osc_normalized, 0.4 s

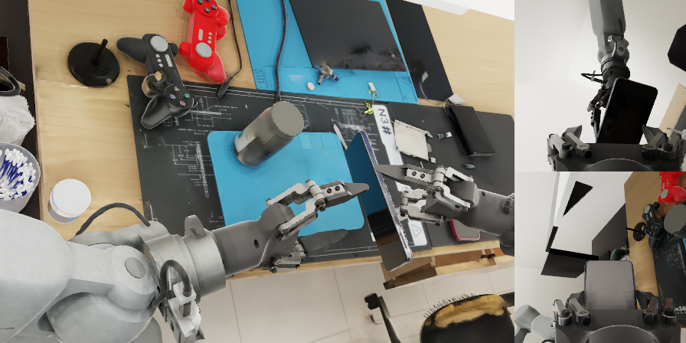R 309 -254 280, 44 81 -39, 1 -44 -90, 77. L 267 -199 290, 16 -95 25, -33 -29 -90, 88. Camera 143 207 716, 32 -53 -78, -19 -85 50

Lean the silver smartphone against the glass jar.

[-0.077, 0.132, 0.205, 0.232, 0.144, -0.175, 0.21, -0.142, 0.004, 0.128, -0.029, -0.319, -0.109, -1.00]
